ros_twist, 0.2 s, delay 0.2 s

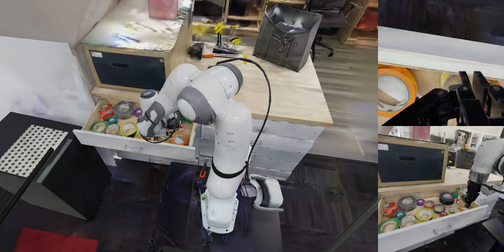R 274 382 4, 2 1 -100, -12 99 1, 8. Camera -397 102 973, 63 9 -77, 14 -99 0

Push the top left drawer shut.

twist: {linear: {x: 0.008, y: 0.022, z: -0.134}, angular: {x: 0.00, y: 0.00, z: -0.10}}
gripper: {position: 0.000}
